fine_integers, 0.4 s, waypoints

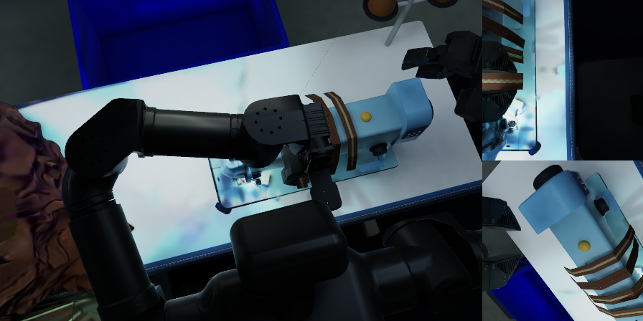R 393 -395 332, 38 21 -90, 45 80 39, 33. L 246 -116 237, 3 -8 -100, 4 100 -8, 22. Camera -2 78 1252, 30 -8 -95, -25 -97 0
39301,-39543,33165,7681,26758,4587,3278,24558,-11644,23735,631,31102,-1207,2230

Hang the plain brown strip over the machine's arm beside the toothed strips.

39301,-39543,33164,7673,26760,4582,3365,24080,-11500,22680,687,31130,-1162,0
